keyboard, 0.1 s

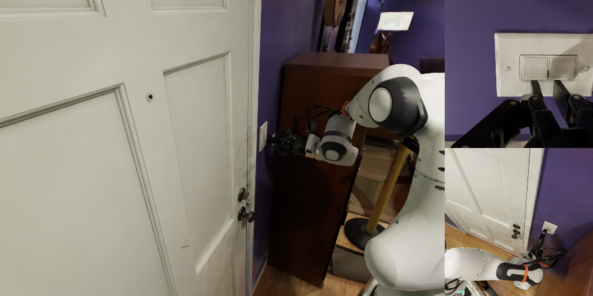R 192 499 930, -86 -1 51, 0 100 2, 20. Camera 609, -2 50 86, 100 4 0

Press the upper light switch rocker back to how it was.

> x1
